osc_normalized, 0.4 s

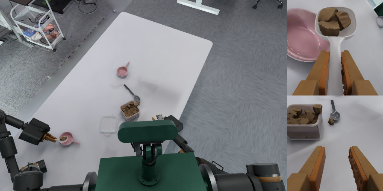R 387 -71 96, 77 42 -48, 47 -88 -1, 21. L 311 479 68, -32 -79 -52, -81 -6 58, 9. Camera -38 21 1094, 50 -3 -87, -6 -100 0

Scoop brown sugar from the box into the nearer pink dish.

[0.000, 0.000, 0.000, 0.000, 0.000, 0.000, 0.41, -0.029, -0.022, 0.035, 0.150, 0.670, 0.376, 1.00]
